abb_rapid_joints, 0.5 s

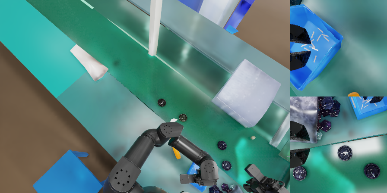R joints -46 -56 56 -116 28 61 93, 420 -301 135, 0 0 -100, 98 -17 0, 16. L joints -64 8 -93 -87 -51 -48 -69, 291 -101 27, 9 -9 -99, 71 71 0, 15. Camera 131 210 1206, 26 23 -94, 67 -74 0
T_ROB_R: MoveAbsJ [-46.5,-56.3,56.3,-115.5,28.0,60.7,93.3], vmax, fine, tool0;
T_ROB_R: g_MoveTo 15.6;
T_ROB_L: MoveAbsJ [-64.2,8.1,-93.4,-87.1,-51.5,-48.0,-68.8], vmax, fine, tool0;
T_ROB_L: g_MoveTo 14.9;

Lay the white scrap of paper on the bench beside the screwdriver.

T_ROB_R: g_MoveTo 16.3;
T_ROB_L: MoveAbsJ [-69.3,9.8,-88.6,-94.6,-37.4,-47.4,-80.5], vmax, fine, tool0;
T_ROB_L: g_MoveTo 16.3;
